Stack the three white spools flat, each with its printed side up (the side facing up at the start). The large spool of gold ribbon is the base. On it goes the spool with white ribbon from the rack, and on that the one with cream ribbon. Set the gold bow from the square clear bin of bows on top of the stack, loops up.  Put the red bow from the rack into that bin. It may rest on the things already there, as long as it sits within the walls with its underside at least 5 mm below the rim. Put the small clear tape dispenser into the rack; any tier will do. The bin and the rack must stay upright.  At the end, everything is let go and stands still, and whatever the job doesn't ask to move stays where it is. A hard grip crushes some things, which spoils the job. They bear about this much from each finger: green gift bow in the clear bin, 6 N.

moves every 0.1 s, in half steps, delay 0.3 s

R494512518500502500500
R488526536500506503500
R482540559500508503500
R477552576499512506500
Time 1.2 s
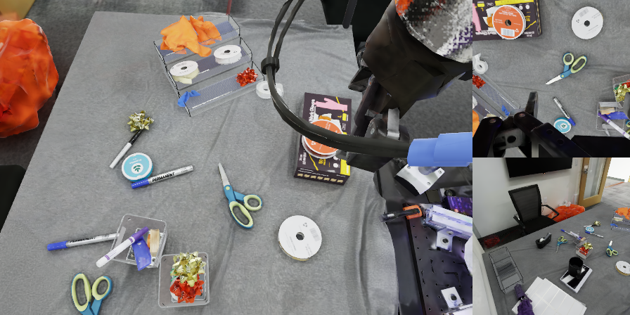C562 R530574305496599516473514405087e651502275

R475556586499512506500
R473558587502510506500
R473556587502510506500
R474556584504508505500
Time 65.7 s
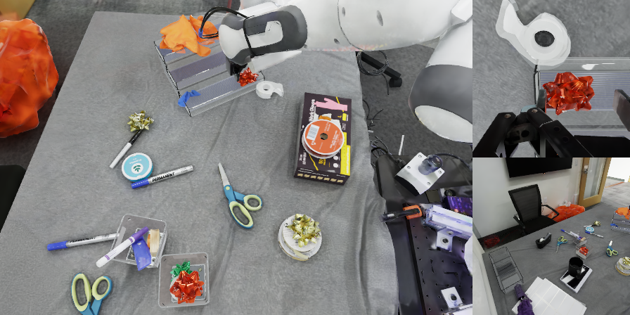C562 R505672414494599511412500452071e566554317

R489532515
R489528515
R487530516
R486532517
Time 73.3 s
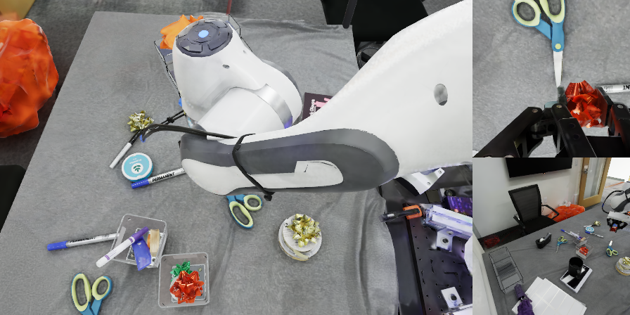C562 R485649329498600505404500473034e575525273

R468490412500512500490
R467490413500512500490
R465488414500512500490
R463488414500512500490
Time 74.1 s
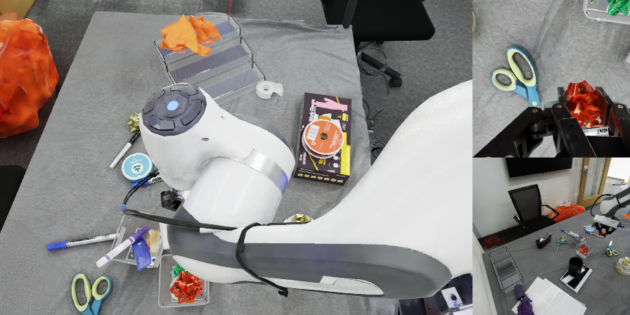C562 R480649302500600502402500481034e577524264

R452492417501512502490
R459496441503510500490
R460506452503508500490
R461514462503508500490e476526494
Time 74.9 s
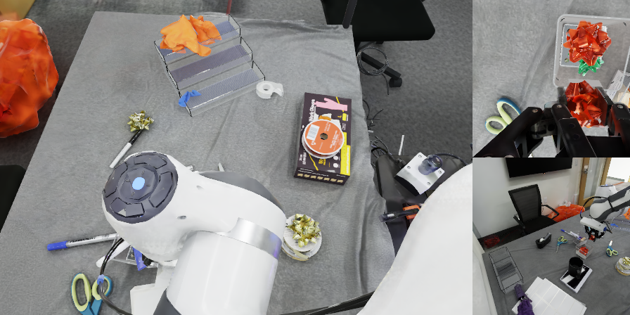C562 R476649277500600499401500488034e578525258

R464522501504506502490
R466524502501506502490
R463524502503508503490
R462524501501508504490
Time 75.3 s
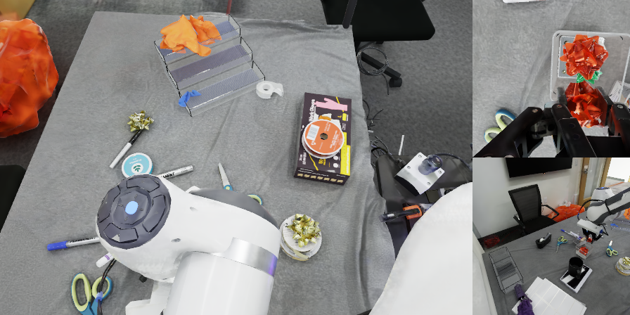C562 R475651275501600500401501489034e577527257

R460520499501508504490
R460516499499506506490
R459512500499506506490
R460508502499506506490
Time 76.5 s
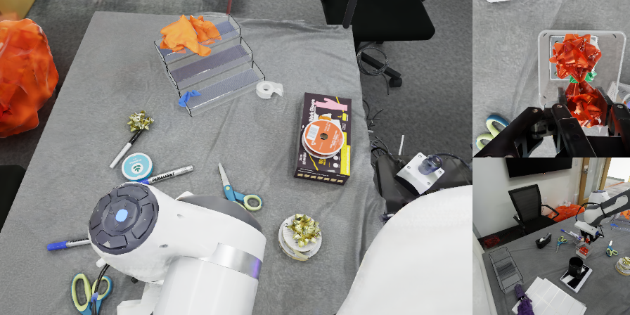C562 R470655275500600500400500492034e573531257

R504496499
R506496501
R506496501
R506498501
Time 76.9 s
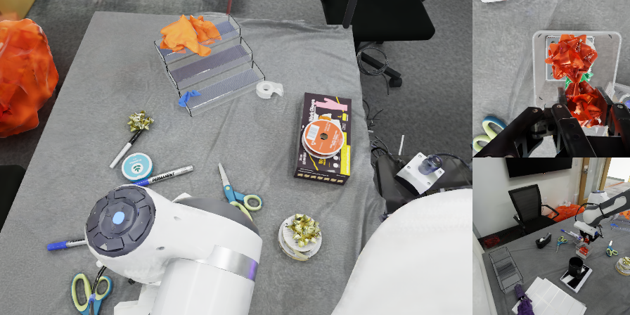C562 R470656275500600500400500492034e572531257

R506498501
R506498501
R506498501
R506498501
R506498501
R506498501
R506496501
R504496499
R502496499
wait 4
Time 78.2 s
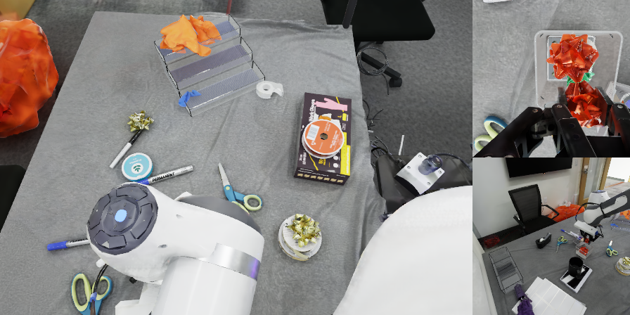C562 R470655275500600500400500493034e573531257

R502512499
R500522500
R500532500
R497538500
R494540499
R490540500
R488538502
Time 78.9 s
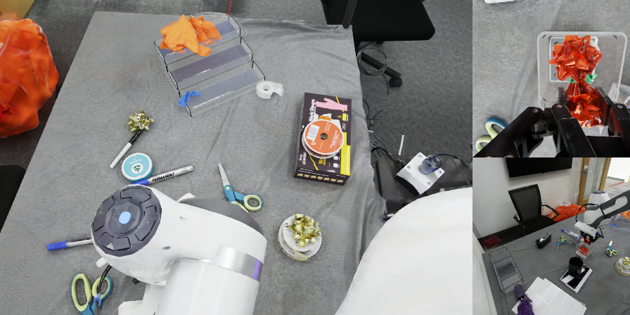C562 R471657274500600500400500493034e573531256

R488536502
R488532502
R487530503
R487528503
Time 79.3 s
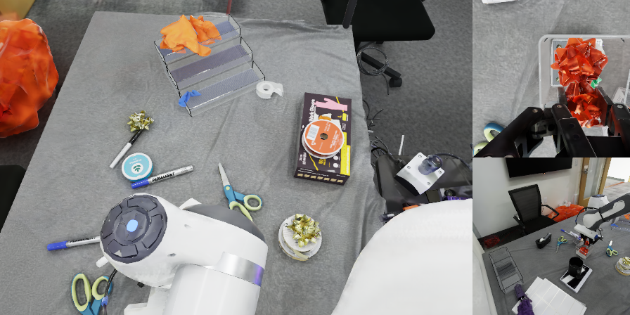C562 R472661274500600500400500493034e572533256

R487526503
R485522504
R485520504
R485516504
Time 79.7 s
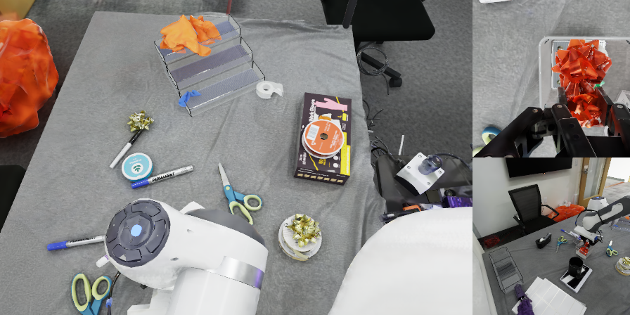C562 R472663274500600501400500493034e571534255

R484514503
R484514503498500501532
R484514503498500501532
R485512504498500501532
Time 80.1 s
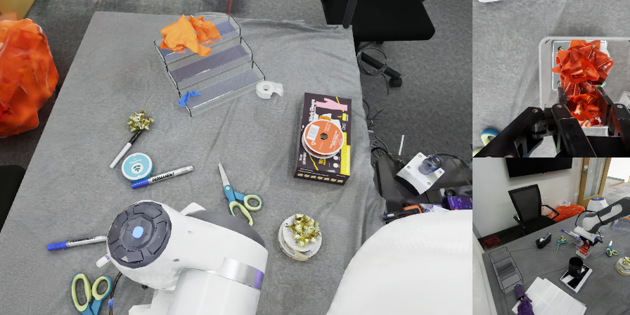C562 R472664274500600501400500493034e570535255

R487510503500500500524
R490506500500500500514
R493502498500500500505
hold
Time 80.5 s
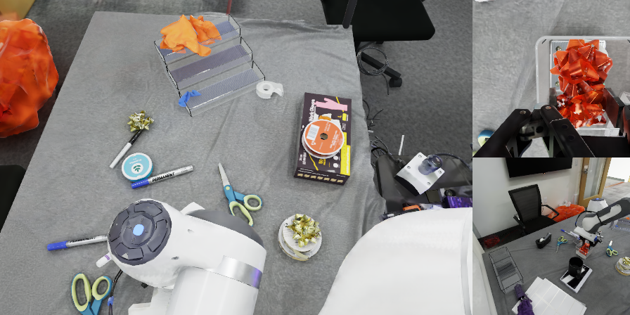C562 R471665275500600500400500493060e570536256

R503498497
R504496499
R506498501
R506498501
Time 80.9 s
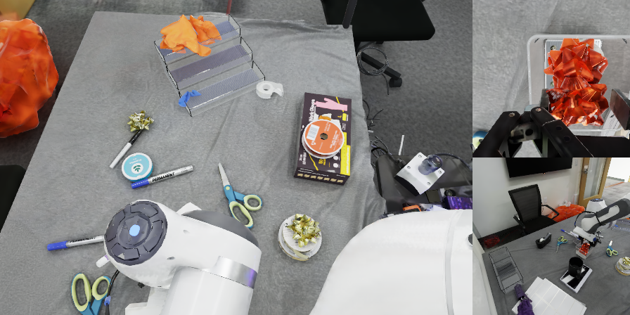C562 R470666274499600500400499493065e569536256

R506498501
R506498501
R506486501
R506474501
R506460501
R506448501
R512434508
R518424519
R529422541503496497522
R541426559505494496522
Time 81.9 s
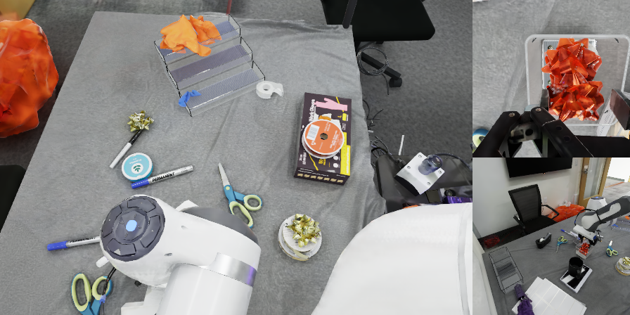C562 R469661274499600499400498493065e570534257

R553442576505492496518
R559456584503492495509
R563472588503492495500
R563482591502492496500
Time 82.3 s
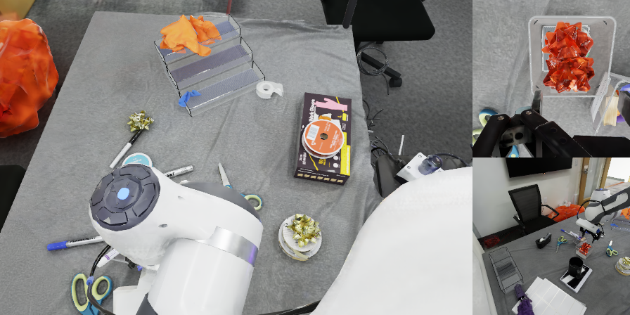C562 R470652281498600499400498492088e573530259

R561488592502492496500
R558490592503492497500
R554490593503492497500
R553490592503492500500e521470545
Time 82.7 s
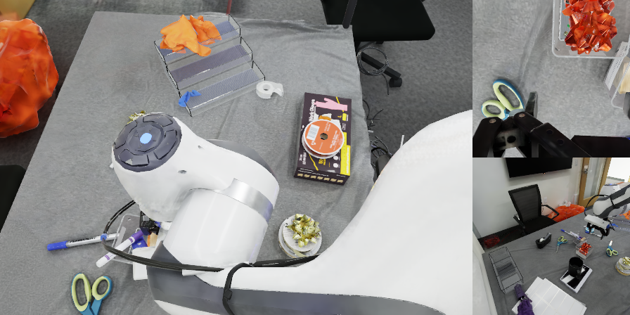C562 R476649295499600499401499490087e575526264

R551490593503492500500e521472545
R548490593504492502500
R547490588503492503500
R545492585503492503500
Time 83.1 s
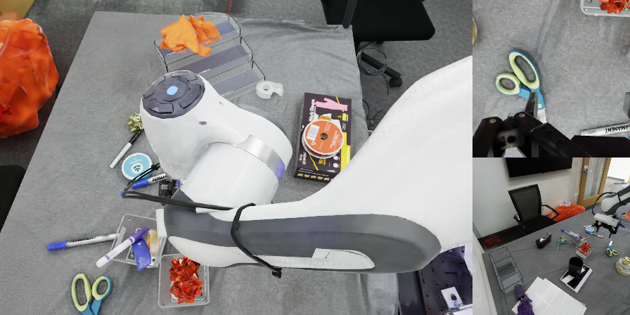C562 R482649309501600499401501488087e576524269

R545492585504492502500
R546492587504492502500
R544492588504492502500
R544492591504490502500
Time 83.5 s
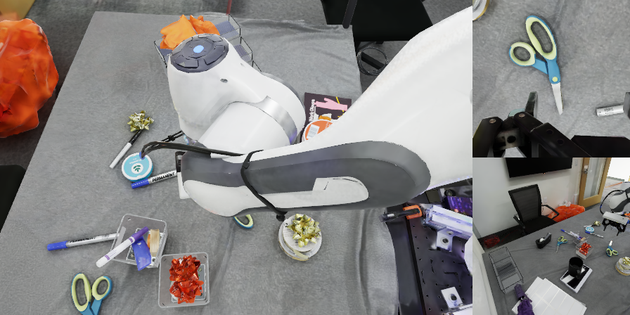C562 R488649323501600498401500486087e577522275

R545492592504492502500
R545492592504492502500
R544494591504492502500
R544496591503492500500
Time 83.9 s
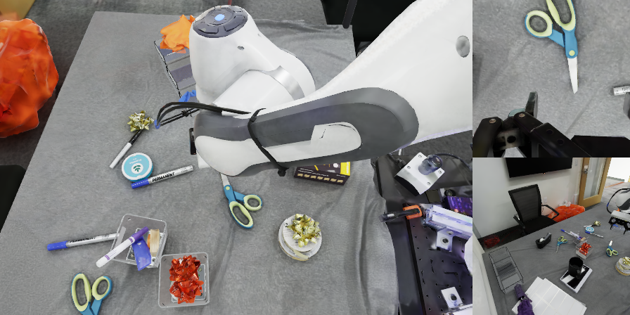C562 R493649336500600498402500483087e577522280

R541500590503492500500
R538504590503492500500
R534512591503492500500
R531518591503494500500
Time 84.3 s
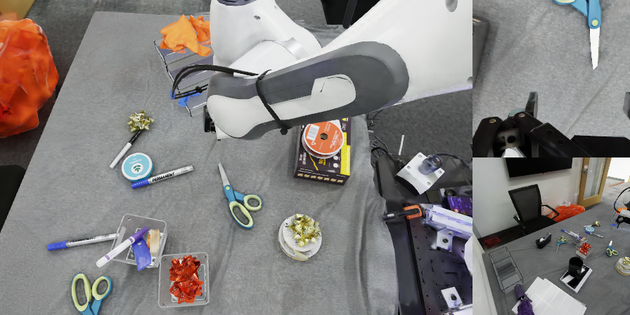C562 R500649350500600498402500480087e578522286

R527526592503494500500
R524534592503494500500
R520540590503494500500
R518542591503494500500e481538555
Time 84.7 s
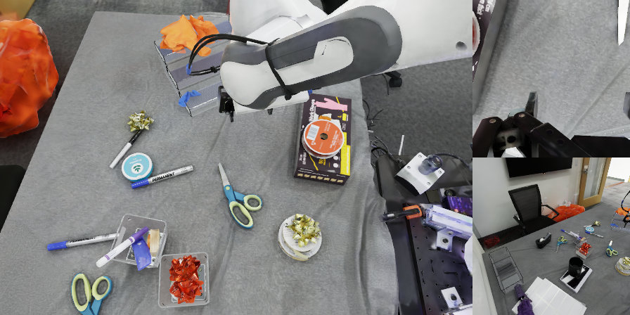C562 R507650363500600498403500477087e578523291

R517546592503492500500e480542558
R517546592504492502500
R518548594506492501500
R517548592506494501500
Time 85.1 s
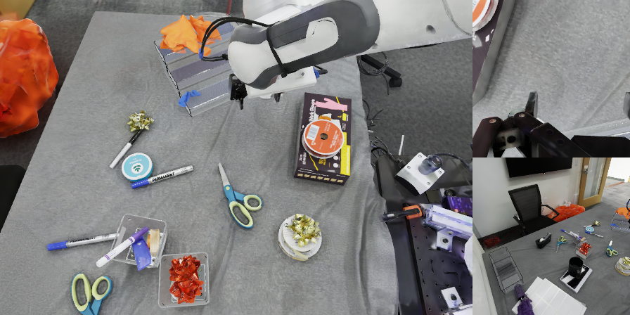C562 R512655375501600498403500475087e576527298

R517548592504494502500
R514548589504494502500
R506538570504494502500
R503534563504494502500
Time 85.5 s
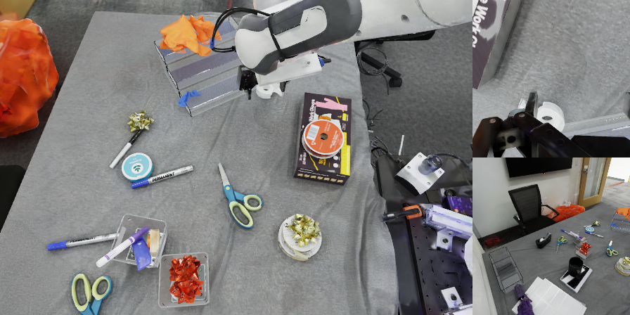C562 R517661388501600498404500473087e574532306

R501530554504496502500
R500526550
R503524547503496500500
R498518535
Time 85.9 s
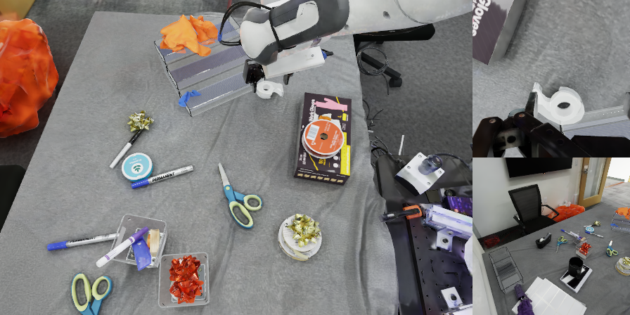C562 R520666397500600499404500471087e573537312

R497516531
R496514524
R498514523
R499514521
